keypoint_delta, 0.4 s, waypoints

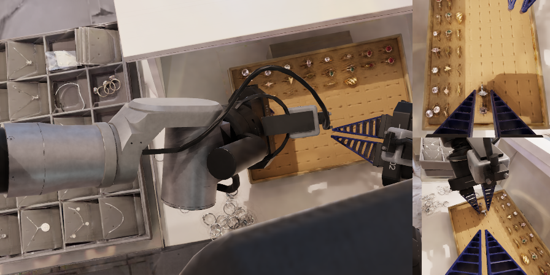R 197 744 182, -82 50 28, 16 -26 95, 8. L 108 812 219, 49 80 34, 15 31 -94, 26. Camera 875, 0 97 23, 100 0 0

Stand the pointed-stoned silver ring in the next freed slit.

R500500500501499504499501496 L497501501499496513503506485
